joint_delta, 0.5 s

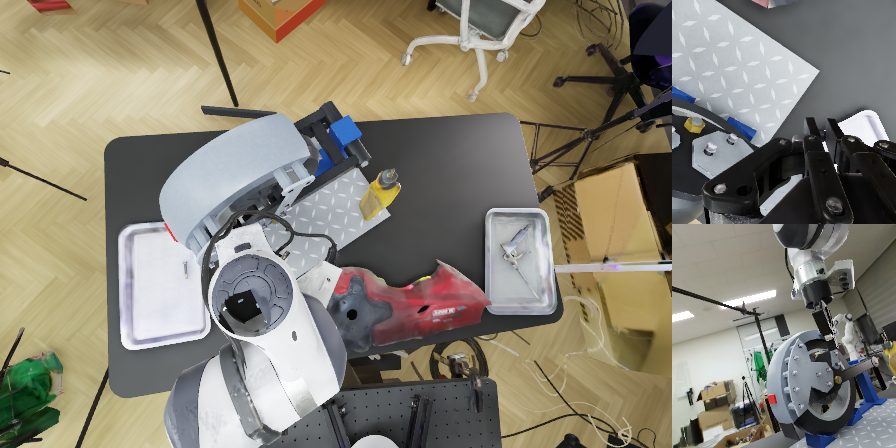R joints 67 -5 -45 -137 2 135 -38, 455 198 278, 1 7 -100, -85 53 3, 13. Camera 461 135 904, 15 -15 -98, -13 -98 13

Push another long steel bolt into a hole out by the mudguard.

R430467476530444465664487
